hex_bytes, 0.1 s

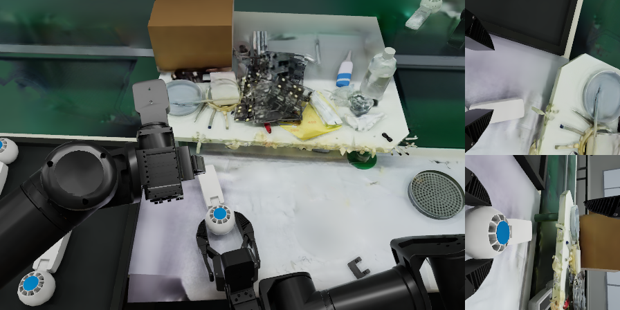R -26 716 300, -26 25 93, 96 0 27, 63. L -113 597 347, -8 89 45, 98 -1 19, 71. Camera 743, 0 84 54, 100 0 0

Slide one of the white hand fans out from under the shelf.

800800800800800800C4D7DB87F8568107EA7D7432
